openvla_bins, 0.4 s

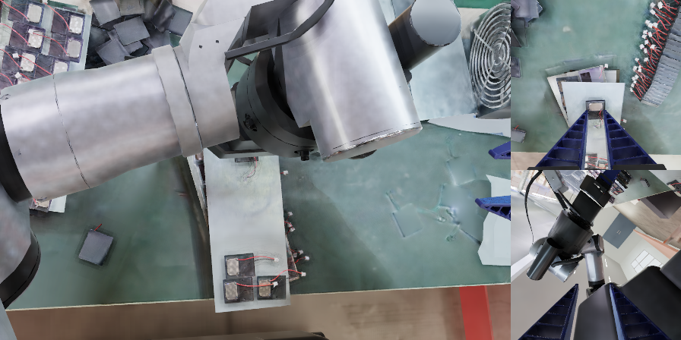R 191 6 544, -97 1 -23, -10 89 45, 42. L -8 -24 699, -23 13 97, 97 -7 24, 22. Camera 727, 22 -13 -97

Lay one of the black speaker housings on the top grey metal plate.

128 128 128 128 128 128 108 128 128 130 128 128 128 40
